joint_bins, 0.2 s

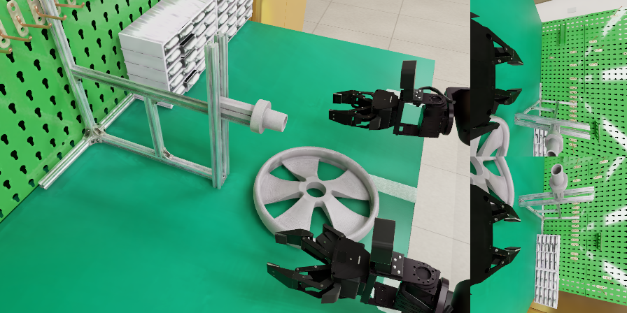R joints -1 -5 9 -97 -5 16 -7, 593 -188 160, 99 5 -15, 5 -100 2, 58. L joints 3 8 -5 -101 9 12 13, 583 248 167, 99 8 -11, 9 -100 2, 57. Camera 512 571 751, 28 -62 -73, -91 -41 0

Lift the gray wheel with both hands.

122 120 134 108 110 180 113 110 123 130 124 107 136 183 135 111
